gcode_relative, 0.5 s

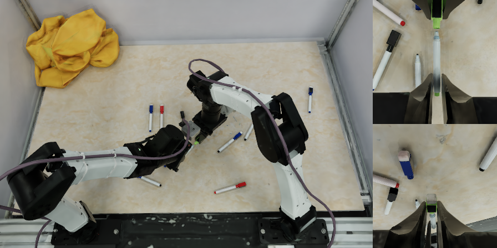R 295 -41 51, -7 5 -100, -71 -70 1, 12. L 230 22 53, 50 -48 -72, -68 -73 0, 8. Camera -162 -22 975, 48 3 -87, 0 -100 -3

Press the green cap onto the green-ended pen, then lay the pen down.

T1 G91 G1 X-6.0 Y4.8 Z0.3 A0.0 B0.0 C0.2 S0.0
T2 G91 G1 X-0.2 Y0.4 Z-0.2 A0.1 B0.1 C-0.1 S0.0
